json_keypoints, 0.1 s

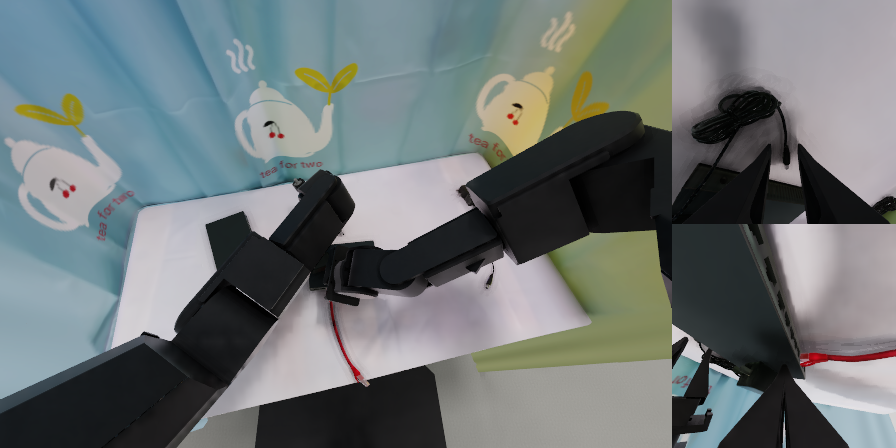R 412 48 37, 25 39 -89, -96 20 -18, 0. L 556 43 15, 12 -14 -98, 66 -72 18, 30. Base. Camera 219 28 594, 51 1 -86, -1 -100 -2
{"right": {"points": [381.7, 1.1, 143.9, 421.1, 45.7, 39.2, 401.9, 49.6, 35.5]}, "left": {"points": [541.2, 59.1, 132.9, 572.4, 24.6, 19.5, 539.2, 60.8, 10.4]}, "base": [0.0, 0.0, 0.000]}

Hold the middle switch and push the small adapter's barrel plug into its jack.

{"right": {"points": [382.2, -4.0, 134.2, 422.0, 37.0, 28.2, 402.8, 41.0, 24.4]}, "left": {"points": [538.3, 53.8, 131.5, 567.8, 19.6, 17.8, 536.6, 53.6, 9.2]}}
